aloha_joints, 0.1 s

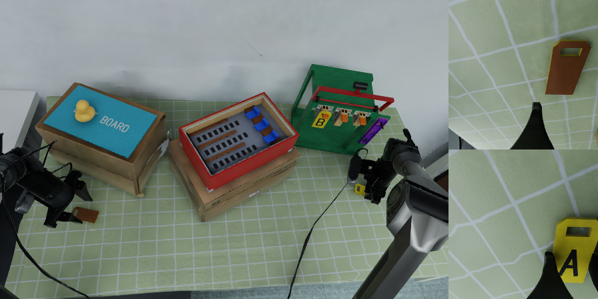R joints -24 130 -91 -10 54 -89, 377 -518 14, -6 -15 -99, 93 -36 0, 33. L joints 16 105 -54 -22 56 -49, 274 305 53, -9 -34 -94, 98 -19 -2, 55. Camera 5 2 849, 51 -7 -86, 1 -100 9
[0.285, 1.828, -0.948, -0.388, 0.973, -0.856, 0.55, -0.423, 2.272, -1.581, -0.172, 0.945, -1.560, 0.33]

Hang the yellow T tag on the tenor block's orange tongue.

[0.263, 1.841, -0.928, -0.401, 0.935, -0.852, 0.55, -0.423, 2.272, -1.581, -0.172, 0.945, -1.560, 0.26]
